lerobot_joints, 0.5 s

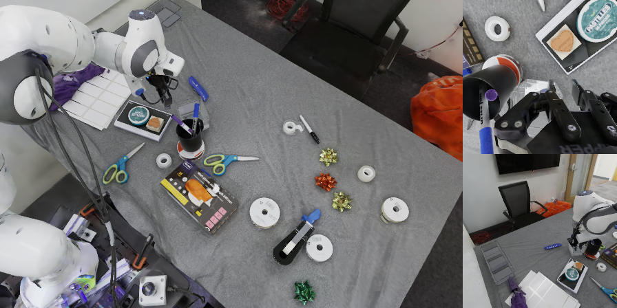R joints 26 25 -9 -114 1 135 39, 558 168 131, -8 -8 -99, 40 91 -10, 30. Camera 193 -443 1052, 35 29 -89, 64 -77 0
{"j1.pos": 26.0, "j2.pos": 25.4, "j3.pos": -8.7, "j4.pos": -114.4, "j5.pos": 0.8, "j6.pos": 134.7, "j7.pos": 39.4, "grip.pos": 35}

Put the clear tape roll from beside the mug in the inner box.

{"j1.pos": 26.6, "j2.pos": 13.4, "j3.pos": -8.3, "j4.pos": -134.8, "j5.pos": -1.3, "j6.pos": 146.8, "j7.pos": 36.3, "grip.pos": 34}
